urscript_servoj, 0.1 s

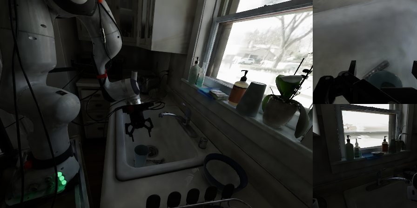R joints 44 7 -29 -150 -50 126 -7, 363 -46 44, -6 -69 -72, -91 34 -24, 87. Camera 85 -500 506, 55 72 -42, 82 -56 11
servoj([0.7654, 0.1157, -0.5058, -2.6244, -0.8650, 2.2040, -0.1271])
rq_move(2)

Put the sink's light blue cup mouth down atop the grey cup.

servoj([0.7809, 0.4077, -0.4202, -2.3802, -0.6258, 2.0848, -0.2111])
rq_move(0)
